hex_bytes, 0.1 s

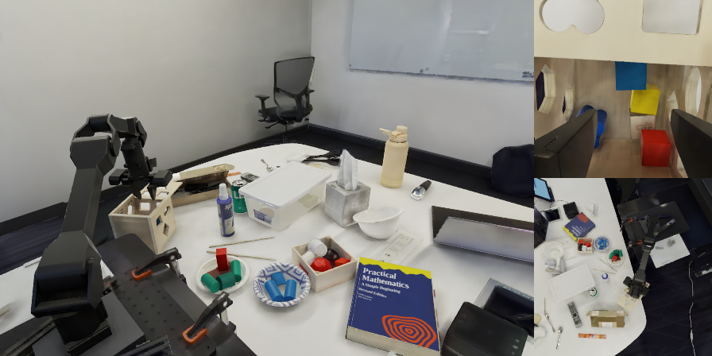R -408 486 883, 0 99 12, 99 1 -12, 42. Camera 644, -1 44 90, 100 3 0

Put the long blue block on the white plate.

7FD7FB8ED8058057EB7DB
